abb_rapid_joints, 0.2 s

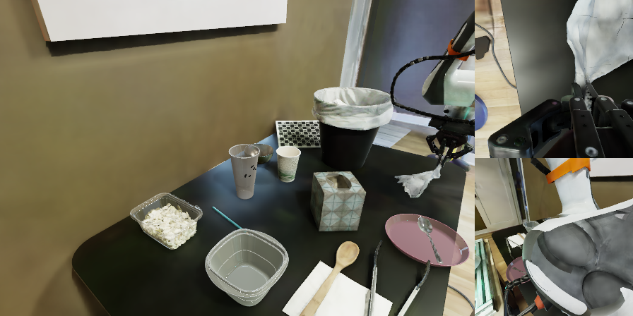R joints -41 28 -15 -130 19 157 18, 276 -450 88, 1 1 -100, 100 -2 1, 9. Camera 209 607 552, 63 -63 -47, -72 -70 -3
MoveAbsJ [-41.4,28.3,-15.1,-130.0,19.4,156.8,17.9], vmax, fine, tool0;
g_MoveTo 8.5;

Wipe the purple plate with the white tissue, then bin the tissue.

MoveAbsJ [-31.4,13.0,-23.7,-141.1,10.0,152.9,33.0], vmax, fine, tool0;
g_MoveTo 0.0;
